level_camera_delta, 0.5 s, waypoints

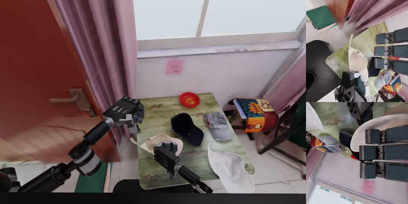R 133 890 363, 73 36 58, 53 25 -81, 0, tips -114 -75 122, -87 -82 106, -57 -91 105, -34 -107 99. L -81 637 393, 15 96 -22, -12 23 97, 55, tips -111 62 134, -117 124 136, -93 143 135, -69 162 127. Base. Camera 1076, 0 75 66, 100 0 0

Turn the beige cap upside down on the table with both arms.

R504517504500500499500t501500500i500500500m500499500r500500500 L500500500500500500499t500500500i500501500m500500500r500500500 B500500500
